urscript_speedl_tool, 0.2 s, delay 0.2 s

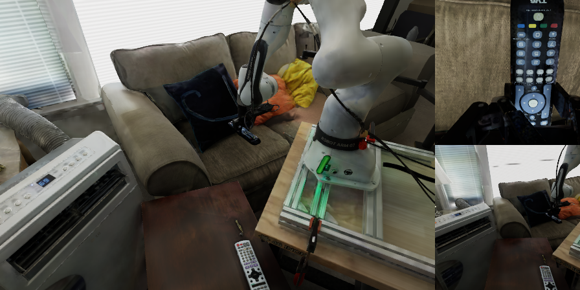R 132 740 1030, -1 100 0, -82 0 -58, 49. Camera 765, 0 63 78, 100 0 0

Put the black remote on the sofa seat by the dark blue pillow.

speedl(in_tool([-0.020, -0.032, 0.020, 0.00, 0.00, 0.00]), a=5)
rq_move(230)
